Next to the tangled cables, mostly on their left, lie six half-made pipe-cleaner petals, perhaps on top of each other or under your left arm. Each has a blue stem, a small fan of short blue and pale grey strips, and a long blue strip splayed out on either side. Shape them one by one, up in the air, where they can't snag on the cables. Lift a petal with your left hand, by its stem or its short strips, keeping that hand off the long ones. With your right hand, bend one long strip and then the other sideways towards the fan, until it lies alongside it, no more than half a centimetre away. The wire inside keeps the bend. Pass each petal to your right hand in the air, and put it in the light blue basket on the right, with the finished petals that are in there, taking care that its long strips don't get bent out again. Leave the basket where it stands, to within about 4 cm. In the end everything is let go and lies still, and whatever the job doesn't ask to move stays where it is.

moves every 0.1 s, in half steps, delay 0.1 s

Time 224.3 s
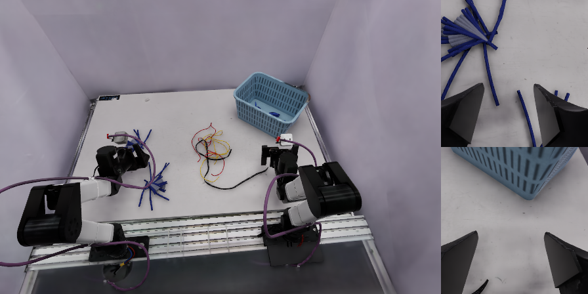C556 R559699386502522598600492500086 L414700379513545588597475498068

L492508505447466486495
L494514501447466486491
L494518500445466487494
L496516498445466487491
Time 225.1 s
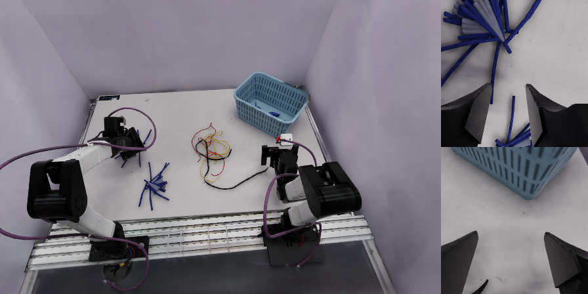C556 R559699386502522598600492500086 L411700387498581559587473541046

L500504494447466490494
L501502492447466490491
L499502488447466490494
L497500488447466490491
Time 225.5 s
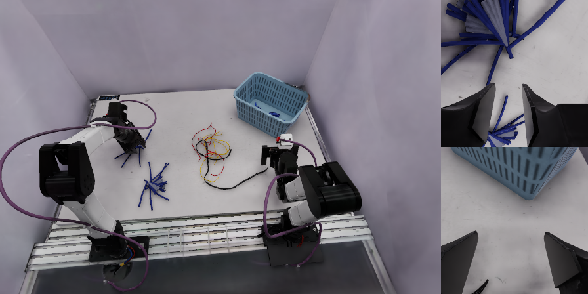C556 R559699386502522598600492500086 L411700390496592539579479558035

L495500490445466489494
L495500494447468490491
L493502493447468490494
L496500482458476493500
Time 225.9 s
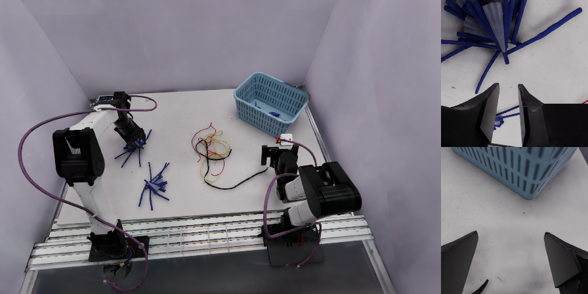C556 R559699386502522598600492500086 L411700395496598518570489571025

L498500478466480493500
L502498478472486494500
L501494492478488494500
L498496496484490495500
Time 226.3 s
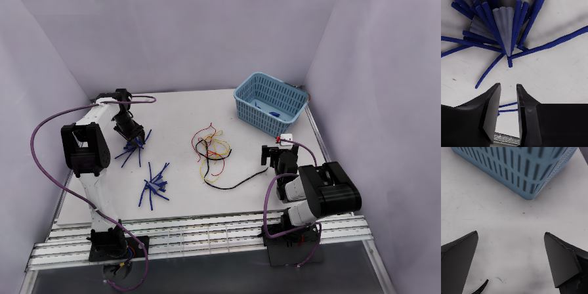C556 R559699386502522598600492500086 L410701396497600505564498576023

L499500490486492495500
L499498494490492497500
L498498502492494497500
L500500504492494497500
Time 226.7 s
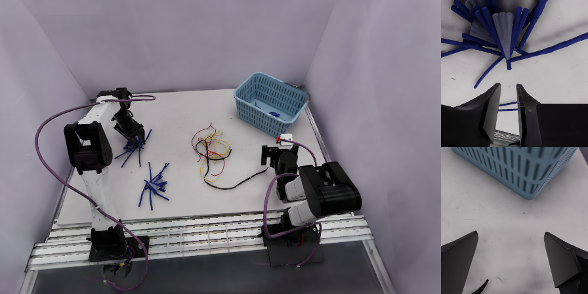C556 R559699386502522598600492500086 L409702397498600501563500578023

L500500500492494497500
L499498492492494497500
L499496490494494498500
L499494490494494498500
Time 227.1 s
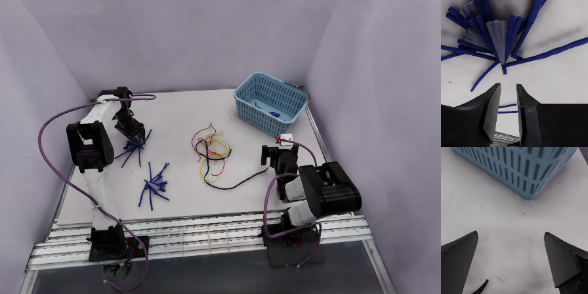C556 R559699386502522598600492500086 L409703399498600502563500578023

L501494490494496498500
L501494492494496498500
L500496496
hold
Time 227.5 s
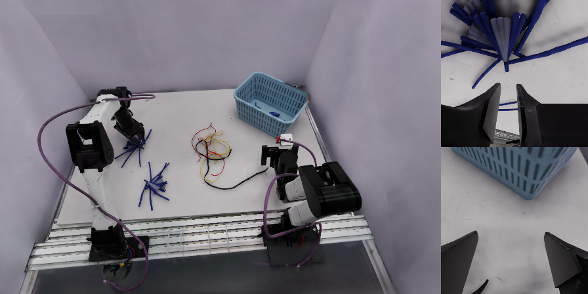C556 R559699386502522598600492500086 L409702398498600500561501579023

L500502496
hold
hold
hold
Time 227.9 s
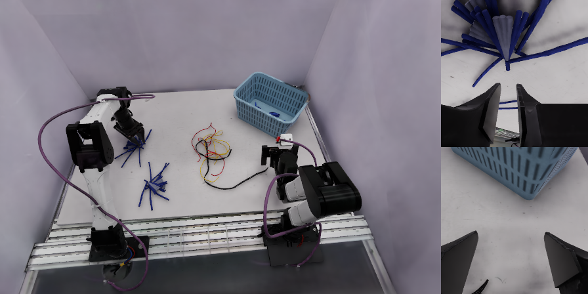C556 R559699386502522598600492500086 L409702397499600498561502579023

L504510500
L506518499502498500500
L506526497
L506530495
L506518502
L505514508506500500500
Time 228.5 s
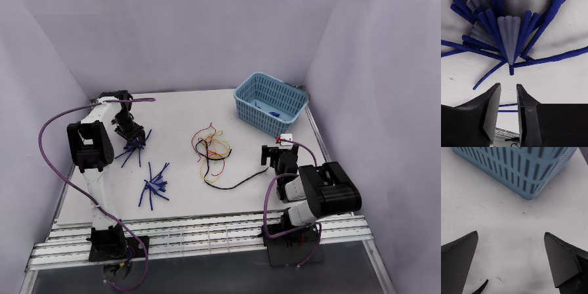C556 R559699386502522598600492500086 L409705395499600496560504580023

L503514508506502500500
L504516504
L504520502
L502518500
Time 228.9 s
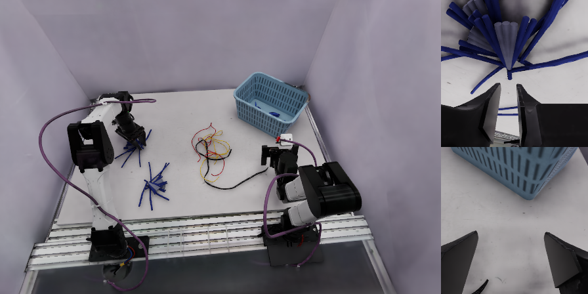C556 R559699386502522598600492500086 L409707396499600497560503580023

L500514502
L500510502
L500506502
L500504502
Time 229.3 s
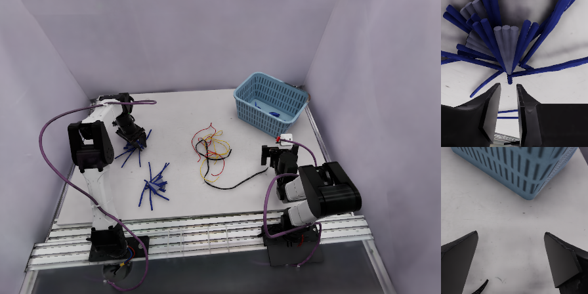C556 R559699386502522598600492500086 L409709396499600497560503580023

hold
hold
hold
hold
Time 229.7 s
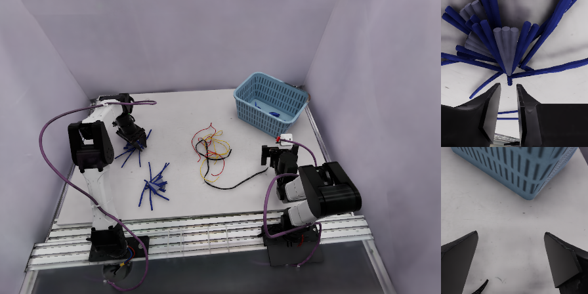C556 R559699386502522598600492500086 L409709396499600497560503580023

hold
L500494502
L500492502
L500492500
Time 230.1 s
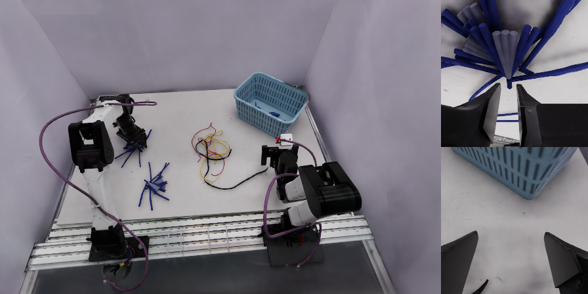C556 R559699386502522598600492500086 L409710396499600497560503580023

L500490500
L500490502
L500490502
L500490502
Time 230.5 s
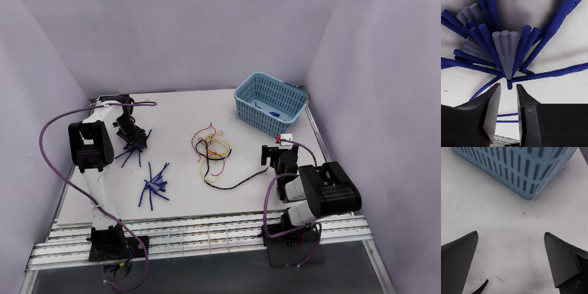C556 R559699386502522598600492500086 L409710396499600497560503580023

L500492502502500500493
L498494502502500500493
L498496502500498500478
L498500502500498500483
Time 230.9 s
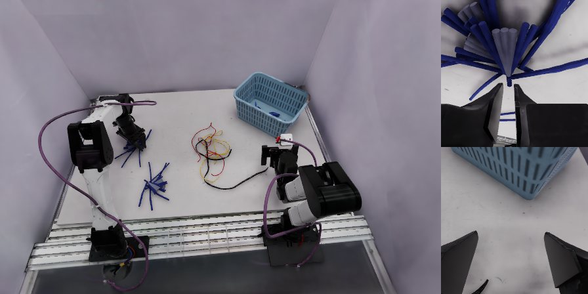C556 R559699386502522598600492500086 L409709396499600498560502580012

L498502500500498500491
L498502500
L498502500
hold
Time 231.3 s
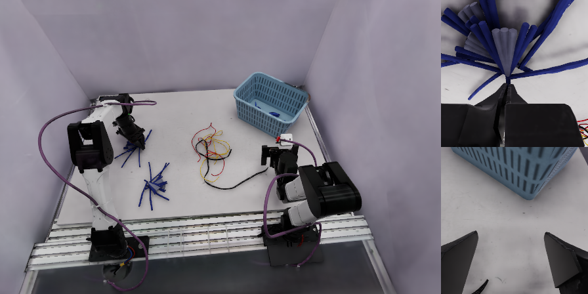C556 R559699386502522598600492500086 L409709396499600498560502580003

R492478499497494508500 L500470500
R484456497493490515500 L500438500500500498497
R474428498490484525500 L506394502509506489497
R466412501485478533500 L512362501516512479497
R460434495471474536500 L539366491521518470497
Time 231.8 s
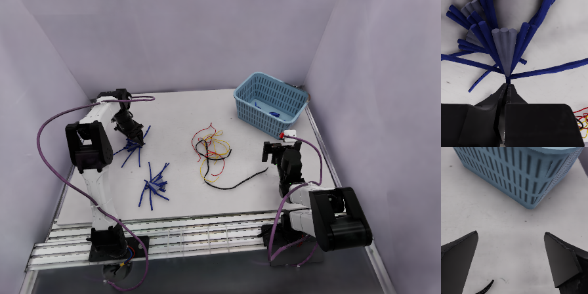C556 R558688386497518598600498503086 L409702398501600502561498580003

R455462484461470535500 L567382486523524462497
R451478480459470535500 L592416482521528460497
R450478480463470535500 L602444484521528460497
R459480485471476530500 L593472488515524467497
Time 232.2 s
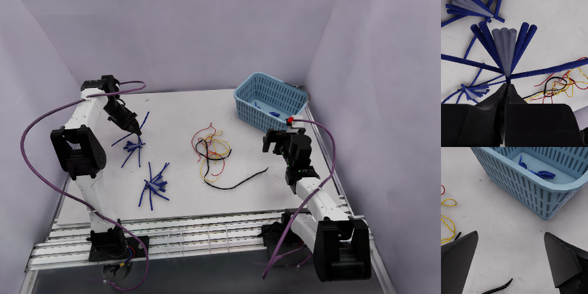C556 R554676387483525595598514514086 L414683397516598515564478574003

R459470489477476530500 L598478498519526465497
R458462493479476532500 L600474506525526464497
R464462497484480529500 L584476507523522468497
R462456499486480529500 L592466510527522466497
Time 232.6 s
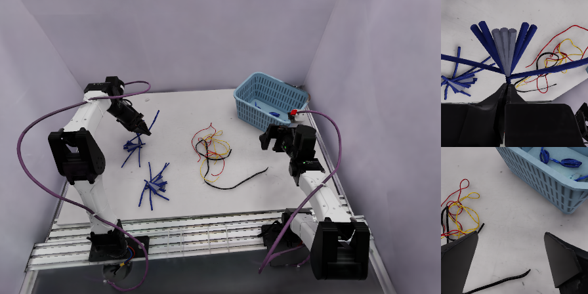C556 R549674386471532590594527521086 L425680394530594518566466567003

R460456499485478531500 L597462512531524464497
R466462499488482527500 L584470509527520468497
R464458501488480529500 L592466508527522466497
R460458501487478531500 L596462510529522462497
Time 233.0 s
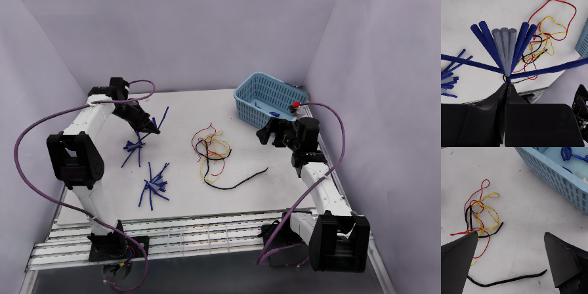C556 R544669386459533585587542526086 L437676394546585524566449556003

R466460501490482525500 L583468511525520468497
R466458503490480527500 L592462508527522464497
R464456503489478531500 L597456510529522460497
R470460503490482527500 L582464507525518466497
